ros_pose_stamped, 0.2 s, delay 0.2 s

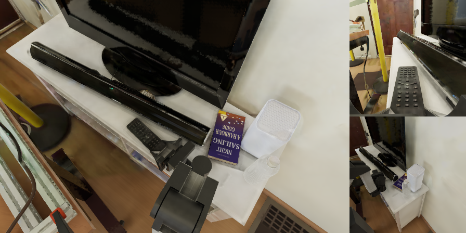R 336 208 14, 13 99 -6, 99 -13 -2, 54. Camera 145 20 777, 38 25 -89, 58 -81 2
pose: {position: {x: 0.3361, y: 0.2080, z: 0.0141}, orientation: {x: -0.550, y: -0.475, z: -0.513, w: 0.458}}
gripper: {position: 0.0538}

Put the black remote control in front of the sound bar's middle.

pose: {position: {x: 0.3372, y: 0.2178, z: 0.0518}, orientation: {x: -0.550, y: -0.475, z: -0.513, w: 0.457}}
gripper: {position: 0.0517}
